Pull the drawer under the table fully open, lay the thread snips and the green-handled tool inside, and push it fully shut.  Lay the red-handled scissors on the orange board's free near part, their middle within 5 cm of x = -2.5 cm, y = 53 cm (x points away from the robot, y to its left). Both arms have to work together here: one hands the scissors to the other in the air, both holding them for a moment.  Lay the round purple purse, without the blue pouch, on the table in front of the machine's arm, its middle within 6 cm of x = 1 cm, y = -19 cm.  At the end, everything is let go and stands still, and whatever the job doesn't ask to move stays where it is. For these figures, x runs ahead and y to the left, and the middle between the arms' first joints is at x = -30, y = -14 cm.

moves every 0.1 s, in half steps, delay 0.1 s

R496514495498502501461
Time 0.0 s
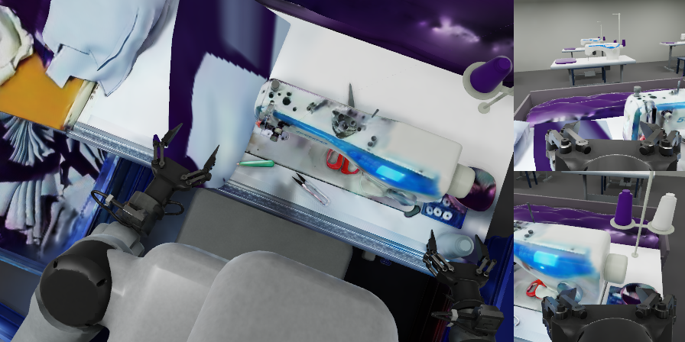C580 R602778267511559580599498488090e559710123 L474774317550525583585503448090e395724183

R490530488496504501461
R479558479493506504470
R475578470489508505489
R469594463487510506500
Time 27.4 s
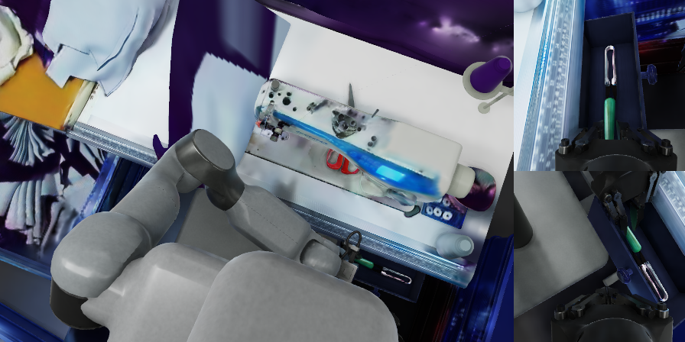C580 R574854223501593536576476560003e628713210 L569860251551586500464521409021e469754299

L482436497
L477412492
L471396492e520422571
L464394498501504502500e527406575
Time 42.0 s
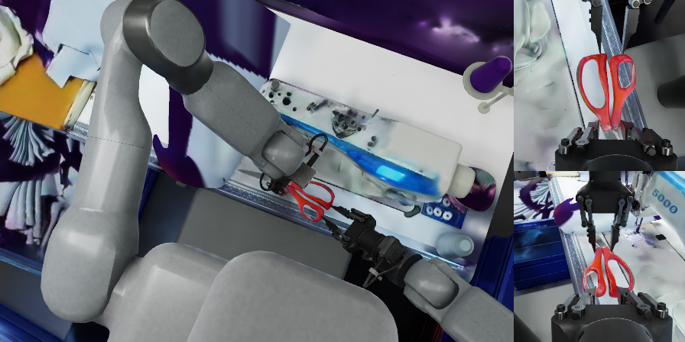C580 R543810280446566552563490577028e628699188 L519819296519598492440506420033e458676331

R552508454530498496500 L386492532513498496490
R563514445538496494500 L384492531510498497490
R579522434537496490500 L386494536504496499490
R584522431537496490500 L386498538
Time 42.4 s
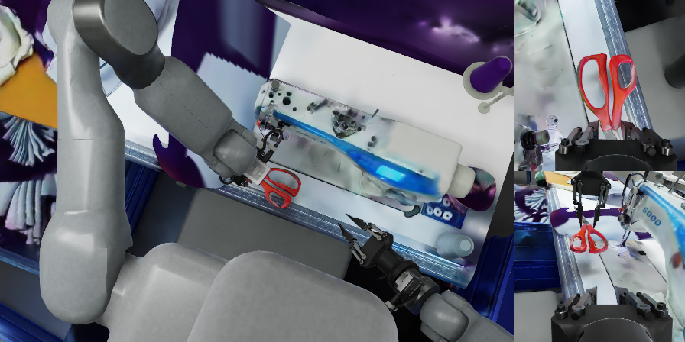C580 R556809272446548569559462572028e627695182 L495817305522598500442513420033e441669331

R591522433532496487500 L385500543495498504490
R594524434525494487500 L385500543493498504490
R594516442521494486500 L388500552495496504490
R597516446516494483500 L385502551495496504490
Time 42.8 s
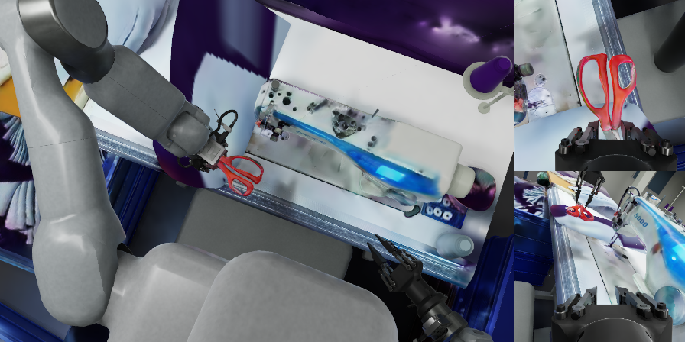C580 R571811262447539575553445565028e627695181 L475817312521598496442508419033e427663327

R596510448514494482500 L387502550495496504490e422484472
R598508450512496482500 L386502553495496504490e417490469
R599508452512496482500 L388502552495496504490
R599510452511496480500 L388502552497496503490
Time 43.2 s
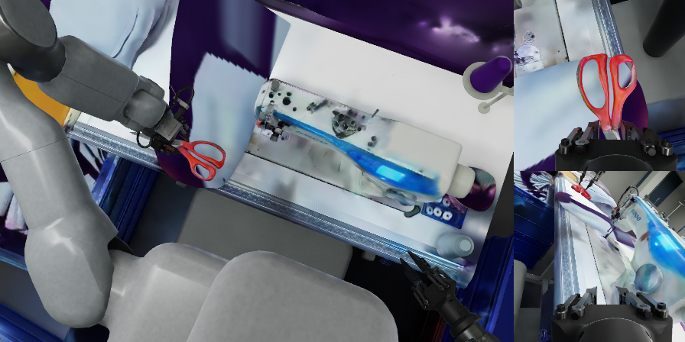C580 R590811253448536578543433560028e627695180 L453817321519598491443503418033e412660322

R597510452511496480500 L385502551499496502490e423504463
R593508453510494483500 L383504549499496504490e411514458
R593510453510494483500 L387504548499496502490
R596510456512494482500 L389502550
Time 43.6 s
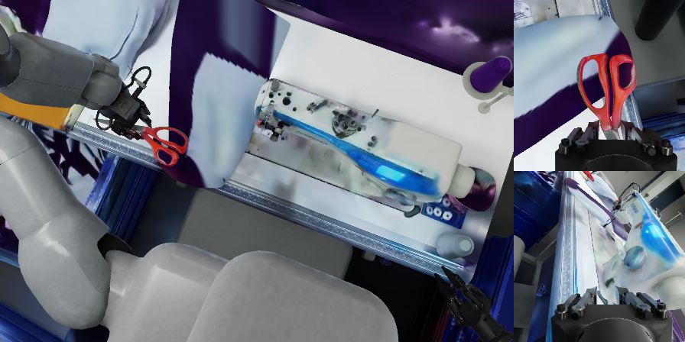C580 R609811245450535579532422554028e627698182 L431818329518598488444500417033e398662314

R590518473512496478500 L383504549501496502490e427526454
R588524488512498476500 L380506546e416536447
R570530520512500476500e502546537 L387506548502494499490
R560538543511504474500e500546537 L388504552
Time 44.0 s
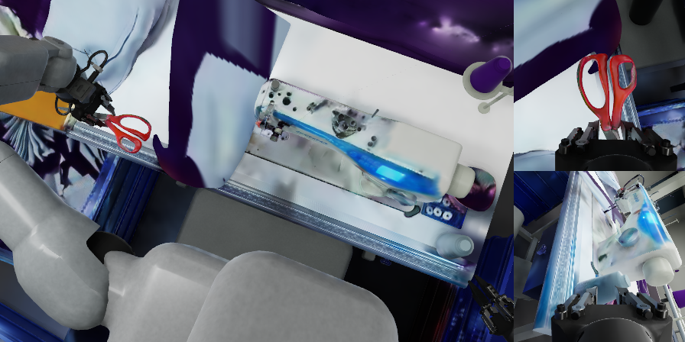C580 R627815242456536582518414547028e627705187 L409819337518598488445500416033e386667307

R542538575512506476500 L381506548e450542462
R531540587512508476500 L377508543501496504490e444554457
R526536594512508478500 L388522544502494501490
R525536595512508478500 L393532549
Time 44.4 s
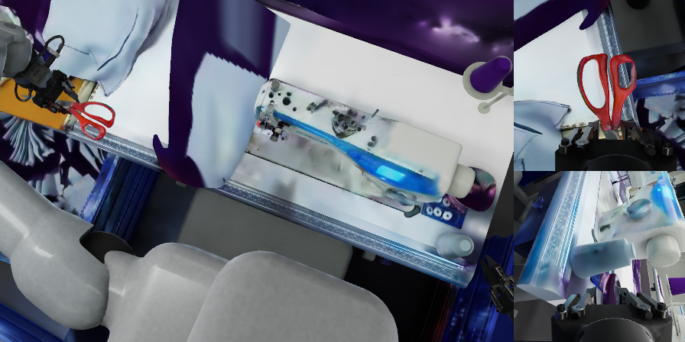C580 R635823257467536587505408539028e627713193 L386821345518598488446500416033e379676302

R523534591511508478500 L408538536e505560517
R517532584509508481500 L423538528e509558518
R513522563508506485500 L457534518
R509516545506504490500 L476532509
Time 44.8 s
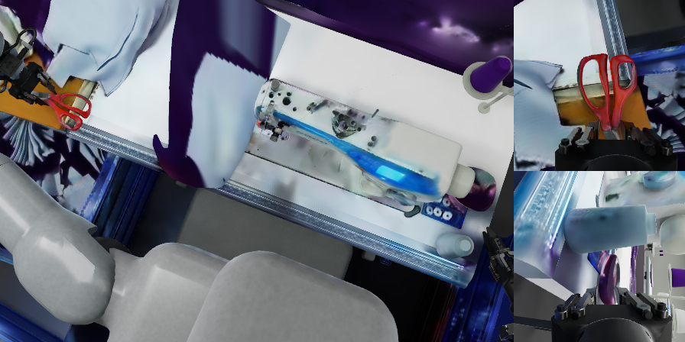C580 R640829274477533591493406533028e626719198 L372829351517598489447500415033e381685305

R506510521 L495518505
R502502506 L497506503
R502500499
hold
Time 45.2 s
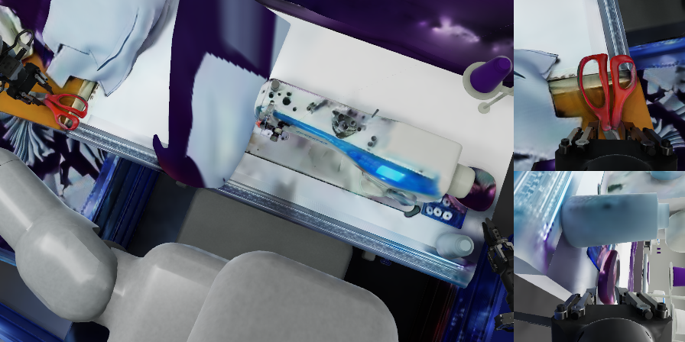C580 R640830276478533592492406532028e625721199 L371830351517598489447500415033e382687307

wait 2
R496504514 L502500501500500500516
R489508528 L502500501500500500516
R484510540 L499484502500500500514
R485512542 L492468502
